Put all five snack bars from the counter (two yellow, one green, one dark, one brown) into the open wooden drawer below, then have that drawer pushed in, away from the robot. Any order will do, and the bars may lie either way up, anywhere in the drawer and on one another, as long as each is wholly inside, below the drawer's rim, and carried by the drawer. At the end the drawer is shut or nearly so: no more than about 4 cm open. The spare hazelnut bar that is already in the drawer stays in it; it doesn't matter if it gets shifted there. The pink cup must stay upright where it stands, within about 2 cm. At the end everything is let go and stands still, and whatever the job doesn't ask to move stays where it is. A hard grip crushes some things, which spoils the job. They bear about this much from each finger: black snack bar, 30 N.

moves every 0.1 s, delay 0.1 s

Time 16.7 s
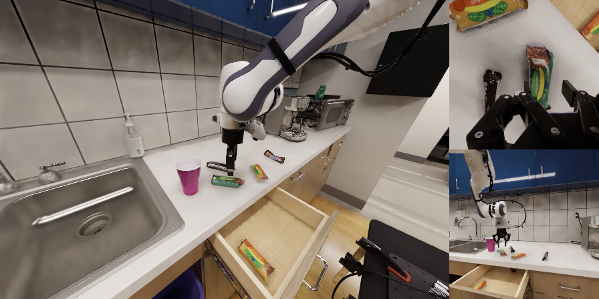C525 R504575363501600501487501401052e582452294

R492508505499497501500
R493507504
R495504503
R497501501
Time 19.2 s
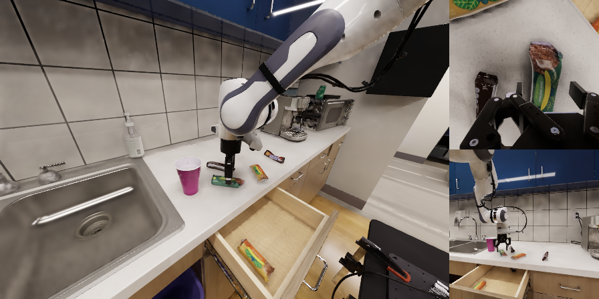C525 R503585364501600498489499401070e580457299

R498510503501503501500
R498508503501503500500
R499507503501503500500
R499507503
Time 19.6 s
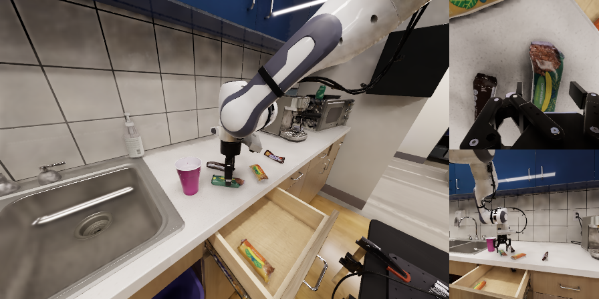C525 R503586364500600498489499401070e579458299

R498507503
R498505502
R498503501
hold
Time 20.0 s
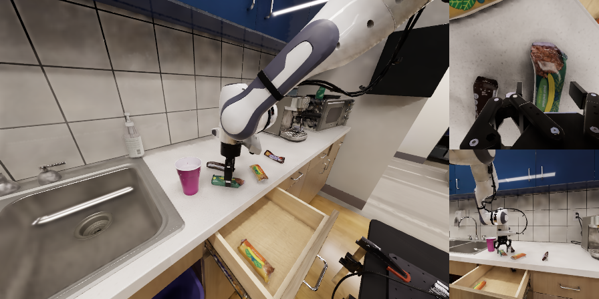C525 R503588364500600499487499401070e579458300

R498499500
R499498501
R500498501
R500499501
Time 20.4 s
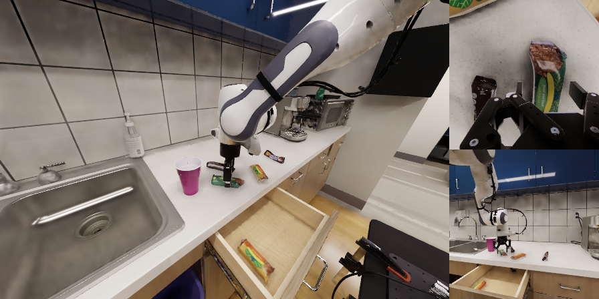C525 R502588364500600499487499401070e578459300

hold
hold
hold
R500500500500499500460
R501500500500499500460
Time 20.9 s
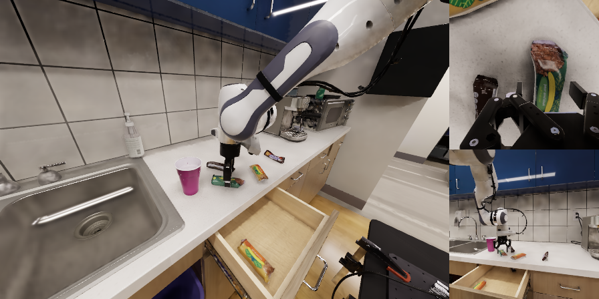C525 R502588365500600500487500401068e578459300

R500500500500500500460
R500500499500500500460
R500500499500500500460
R500500499500500500460
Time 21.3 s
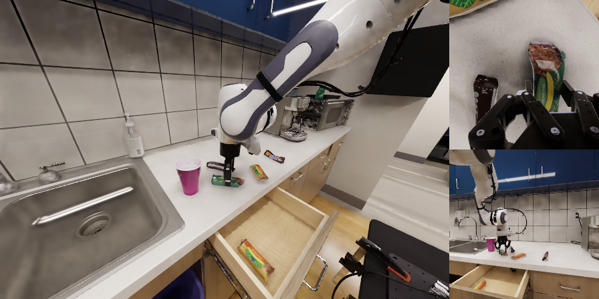C525 R502588365500600500487500401046e578459300

R500500499500500500460
R501500499500500500460
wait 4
R501491499
R501483499
R507474492500502500490
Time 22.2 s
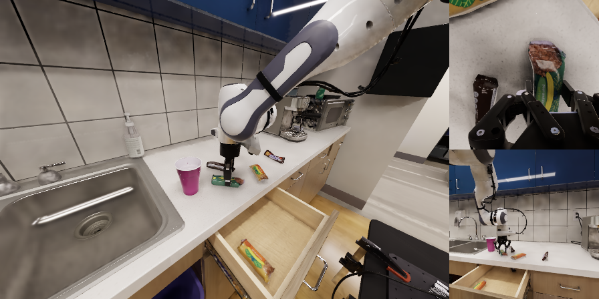C525 R502587365500600500487500401046e579458299

R514466484500505500490
R524471472499509499490
R533478461498512499490
R538486455498515499490
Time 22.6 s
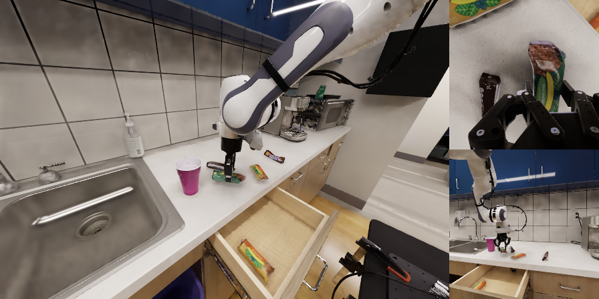C525 R505581362500600501481501402046e582453295

R539490453498517500490
R538492453499519501490
R537493454499520502490
R537493455500521502490
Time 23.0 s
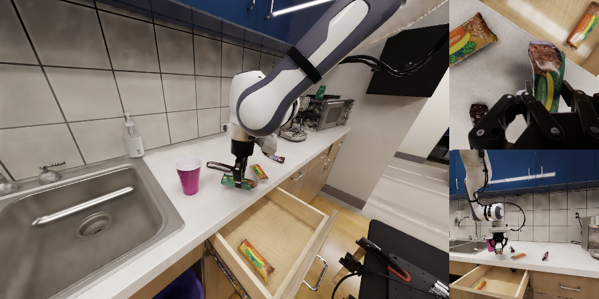C525 R515580351502600500465501406046e587447288

R536493456500522503490
R536492456500522503490
R536492456500522503490
R536494456500521503490
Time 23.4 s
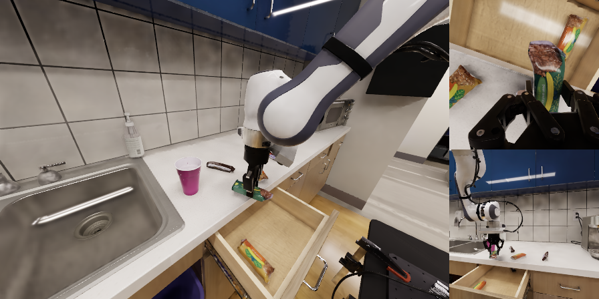C525 R524581340503600500447502415046e593442281

R535496457500521503490
R532505460500520503490
R529513463500519503490
R522524471500516503490
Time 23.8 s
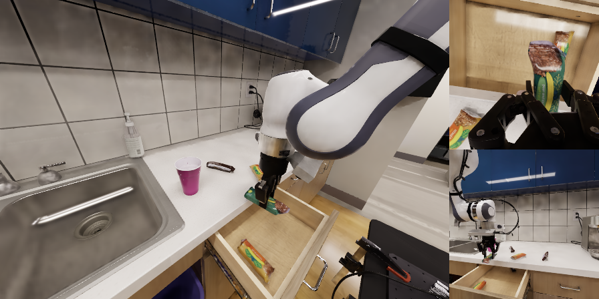C525 R533582329502600500433502426046e597439276

R516533478499515502490
R509539486499511502490
R503544493499507502490
R499548498499504501490
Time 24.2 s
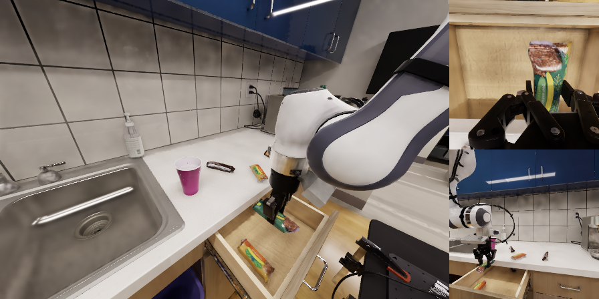C525 R537592324501600500425501434046e595440277

R497551500
R496552502
R494551504
R494537505
